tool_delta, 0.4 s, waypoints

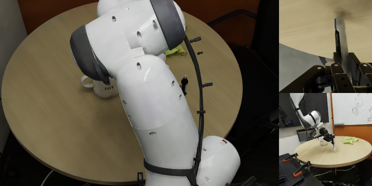R 140 1073 883, 67 72 18, -26 0 97, 19. Camera 1168, 0 77 63, 100 0 0

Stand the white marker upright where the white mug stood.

R505499505500500500481
